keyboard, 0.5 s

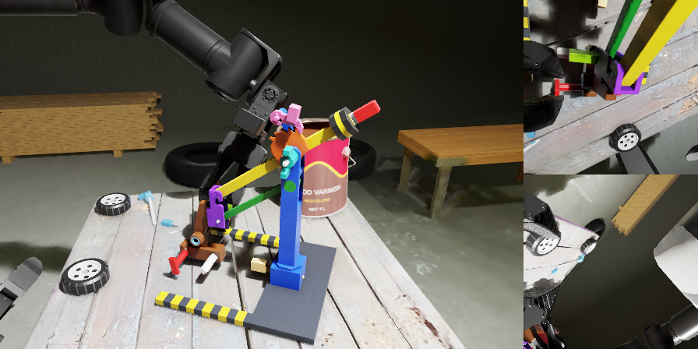R -333 352 432, -4 4 100, 74 -67 5, 57. L -99 383 660, -48 82 -31, -87 -40 28, 22. Camera 467, 0 41 91, 100 0 0

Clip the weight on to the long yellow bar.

R> d17 f33 s55 k3 e29 j27
